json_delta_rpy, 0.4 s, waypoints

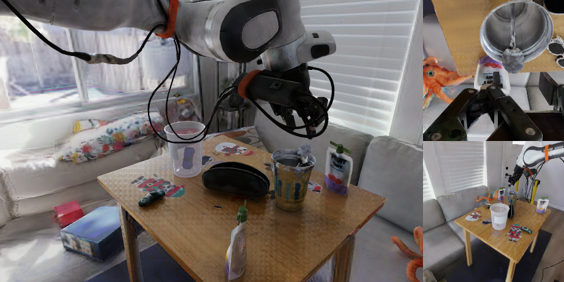R 687 -174 187, 40 -8 -91, 16 99 -1, 51. Camera 118 -456 411, 66 65 -38, 70 -71 -2

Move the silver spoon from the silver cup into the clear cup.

{"arm": {"position": {"x": 18.5, "y": -3.7, "z": -43.8}, "rotation": {"roll": 0.5, "pitch": -0.3, "yaw": 1.7}, "grip": 0.58}}
